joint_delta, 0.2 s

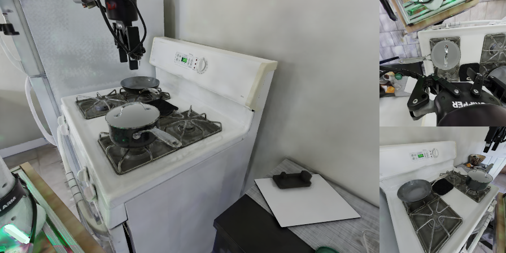R joints 15 -34 -16 -139 -9 106 23, 380 -29 305, -1 0 -100, 33 94 -1, 88. Camera 52 -494 445, 69 50 -53, 61 -79 4

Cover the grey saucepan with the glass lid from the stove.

done
